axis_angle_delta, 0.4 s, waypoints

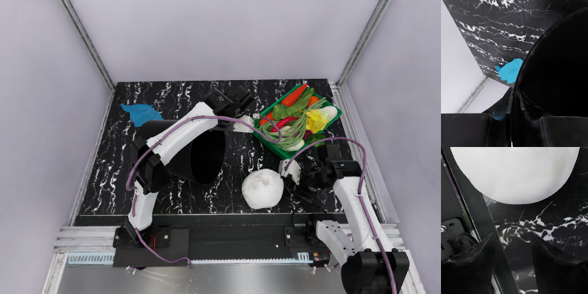R 132 -238 105, 16 55 -82, 96 -28 0, 42. L 361 53 215, 51 8 -86, -86 10 -50, 6. Camera -183 8 936, 52 1 -86, 0 -100 -2

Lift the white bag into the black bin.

right position: 0.0 0.0 0.0; rotation: -0.30 -0.95 0.02 0.1; gripper: 4.3
left position: -1.4 -0.7 -4.7; rotation: 0.96 0.25 -0.08 9.5; gripper: 0.0
